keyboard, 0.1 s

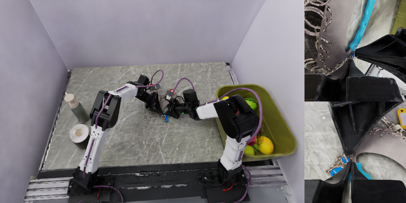R 69 848 502, -81 51 30, 36 2 93, 2. L 37 853 515, 79 60 -14, 59 -80 -13, 2. Camera 881, -1 82 57, 100 2 0

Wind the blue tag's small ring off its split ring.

R> r1 x2 L> a1 f1 x2
